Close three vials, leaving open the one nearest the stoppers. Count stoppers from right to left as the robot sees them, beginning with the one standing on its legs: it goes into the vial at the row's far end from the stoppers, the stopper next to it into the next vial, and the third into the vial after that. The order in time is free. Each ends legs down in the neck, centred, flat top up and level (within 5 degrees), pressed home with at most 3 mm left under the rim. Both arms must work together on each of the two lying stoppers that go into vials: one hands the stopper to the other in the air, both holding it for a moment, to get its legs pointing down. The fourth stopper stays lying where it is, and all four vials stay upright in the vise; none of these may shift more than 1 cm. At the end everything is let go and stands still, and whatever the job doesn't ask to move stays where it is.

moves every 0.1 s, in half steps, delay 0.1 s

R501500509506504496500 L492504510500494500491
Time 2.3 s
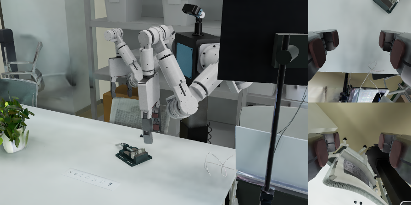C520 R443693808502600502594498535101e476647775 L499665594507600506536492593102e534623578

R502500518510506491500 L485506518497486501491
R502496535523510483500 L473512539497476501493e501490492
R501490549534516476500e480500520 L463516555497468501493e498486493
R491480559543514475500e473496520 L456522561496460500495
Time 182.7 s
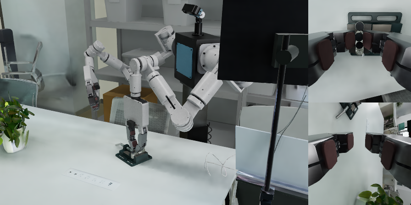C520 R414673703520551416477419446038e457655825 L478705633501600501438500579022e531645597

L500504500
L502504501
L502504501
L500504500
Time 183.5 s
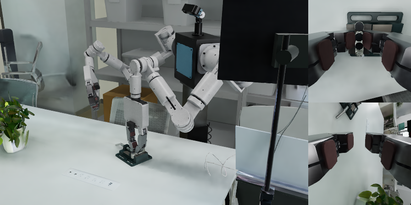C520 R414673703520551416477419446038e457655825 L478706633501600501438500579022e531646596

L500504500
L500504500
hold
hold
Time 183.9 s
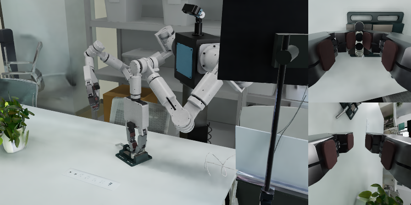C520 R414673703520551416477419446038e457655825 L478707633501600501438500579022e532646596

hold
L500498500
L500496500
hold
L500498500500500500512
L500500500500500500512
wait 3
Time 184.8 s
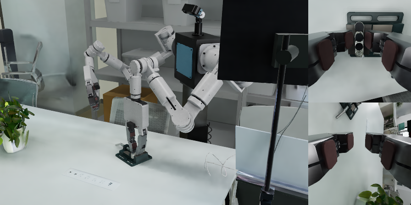C520 R414673703520551416477419446038e457655825 L478707633501600501438500579033e532646596

hold
hold
L499500502500500500508
L500500500500500500508
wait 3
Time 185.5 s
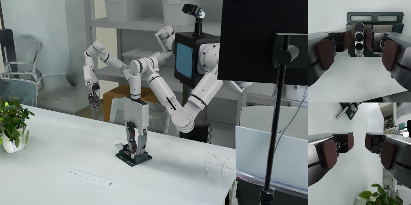C520 R414673703520551416477419446038e457655825 L478707633501600501438500579041e531646596

hold
L500494500
L500490500
L500486500
L499480502
L499482502
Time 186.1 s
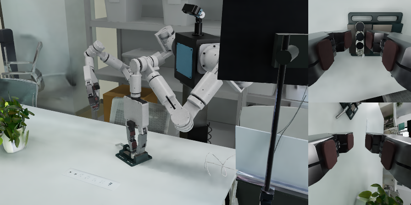C520 R414673703520551416477419446038e457655825 L478705633501600500439500579041e531645596

L499486502
L499492502499500502487
L500498500499500502487
hold
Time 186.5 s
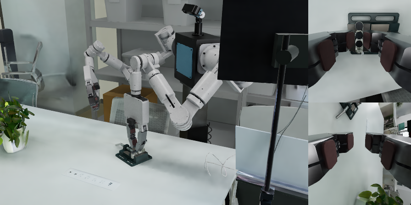C520 R414673703520551416477419446038e457655825 L478702634500600500439500579028e530644597

hold
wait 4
L500500500500500500492
L500500500500500500492
hold
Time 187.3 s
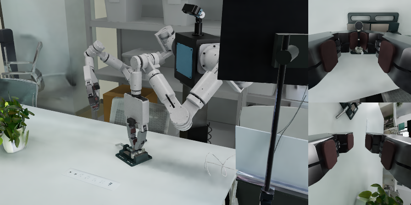C520 R414673703520551416477419446038e457655825 L478702634500600500439500579019e530644597

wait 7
L500502500
L500504500503500499500
hold
L499502497
L500504500
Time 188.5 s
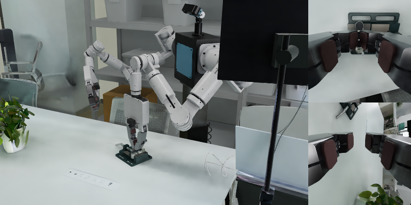C520 R414673703520551416477419446038e457655825 L478702633500600501439499579019e530644597

L500504500
L500504500
L500504500
L500504500
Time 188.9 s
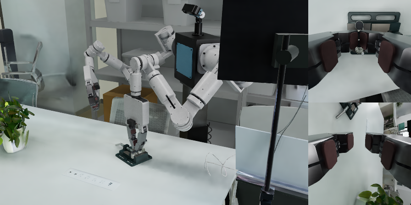C520 R414673703520551416477419446038e457655825 L479703633500600501438499579019e530645596

L500504500
L500504500
hold
L500504500
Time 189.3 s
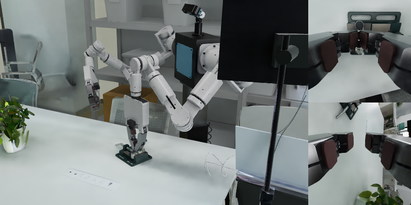C520 R414673703520551416477419446038e457655825 L479704633501600501438499579019e531645596

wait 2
L500502500
hold
L500502500
L498502499
L500504500
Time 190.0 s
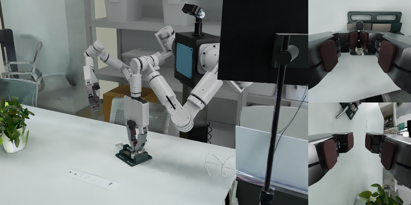C520 R414673703520551416477419446038e457655825 L478705633500600501439499579019e531645596

hold
hold
L498502499
L500504500
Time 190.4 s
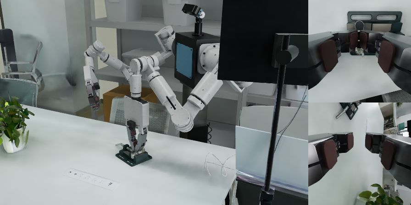C520 R414673703520551416477419446038e457655825 L478705634500600501439499579019e531645596

hold
L500502500
L500502500
L500504500
hold
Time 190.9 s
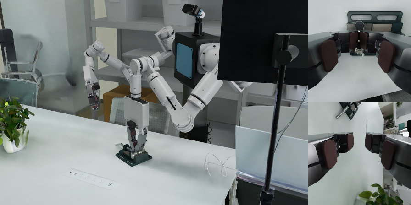C520 R414673703520551416477419446038e457655825 L479706633501600501438499579019e531646596

hold
L500502500
L500504500
hold
L500500500
hold
L500500500
hold
L500496500500500500508
L500492500500500500508
L500484500500500500529
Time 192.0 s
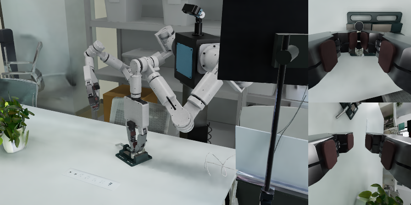C520 R414673703520551416477419446038e457655825 L478705633500600501439499579027e531645596

L500476500498500499525
L499470502499500502507
L497468501
L498476499
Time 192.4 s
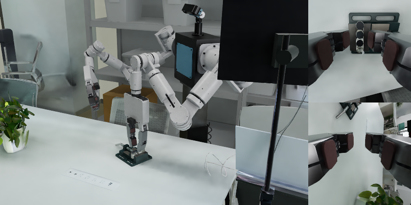C520 R414673703520551416477419446038e457655825 L479699633500600501439500579052e529643597

L498484499
L498492499
hold
hold
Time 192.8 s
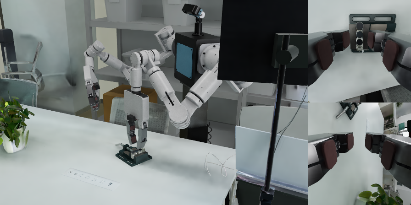C520 R414673703520551416477419446038e457655825 L478697633500600501439499579052e528641597

hold
hold
hold
hold
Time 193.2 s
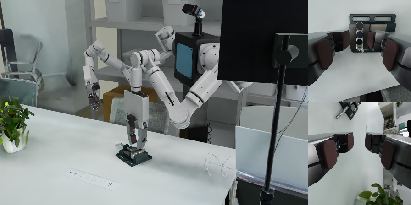C520 R414673703520551416477419446038e457655825 L478697633500600501439499579052e528641597

hold
hold
hold
hold
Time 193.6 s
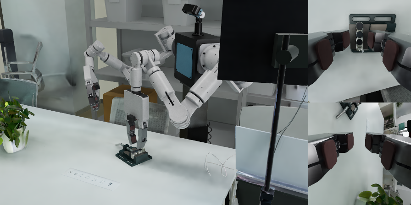C520 R414673703520551416477419446038e457655825 L478697633500600501439499579052e528641597

hold
hold
hold
hold
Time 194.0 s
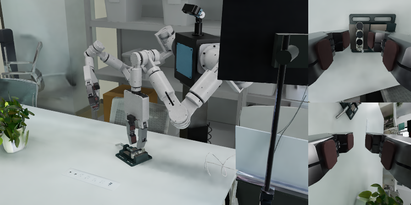C520 R414673703520551416477419446038e457655825 L478697633500600501439499579052e528641597

done
